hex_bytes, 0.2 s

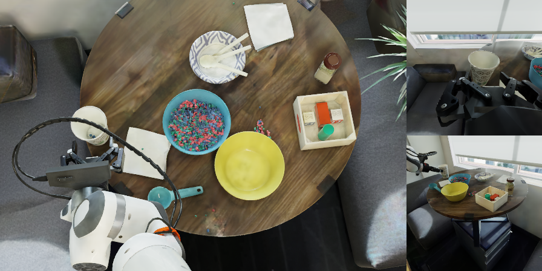R -273 1174 297, -13 43 90, 99 1 14, 88. Camera 1255, 0 97 25, 100 0 0

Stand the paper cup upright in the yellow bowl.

800800800800800800002
